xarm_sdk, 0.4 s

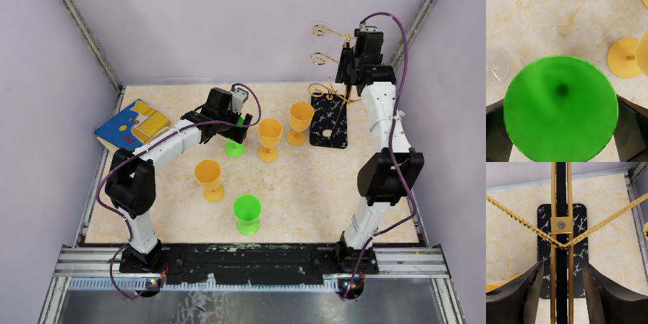R 526 -329 278, 82 -14 -56, -16 -99 1, 40. L 425 45 135, 61 -39 -69, -54 -84 0, 87. Camera -162 -15 954, 48 3 -87, 1 -100 -3
right.set_servo_cartesian([526.4, -329.2, 277.6, 179.3, -55.8, -8.6])
right.set_gripper_position(389)
left.set_servo_cartesian([424.6, 45.2, 135.1, -179.7, -46.1, -32.8])
left.set_gripper_position(850)

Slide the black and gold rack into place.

right.set_servo_cartesian([528.9, -328.9, 278.4, 179.7, -56.2, -8.6])
right.set_gripper_position(388)
left.set_servo_cartesian([427.9, 45.1, 138.9, -179.5, -46.8, -31.9])
